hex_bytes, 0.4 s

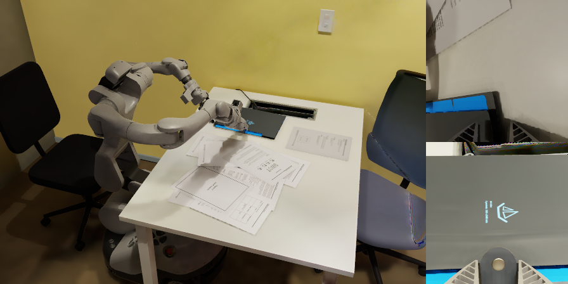R 151 1135 1789, 32 67 67, 91 -2 -42, 32. L 4 1150 1896, 57 71 -42, -57 71 42, 24. Camera 1175, 0 56 83, 100 0 0

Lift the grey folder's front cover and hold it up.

7D98097BA810A3080CCBD800800800800800800C88
